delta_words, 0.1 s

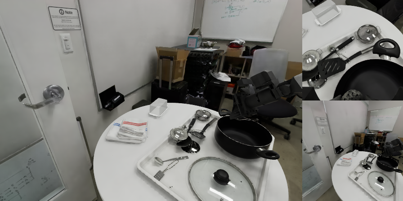R 407 399 603, -37 71 60, 91 16 37, 43. Camera 579, 1 46 89, 100 -1 0

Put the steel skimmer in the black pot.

R right 19 up 1 near 1 cw 2 tipright 1 close 43
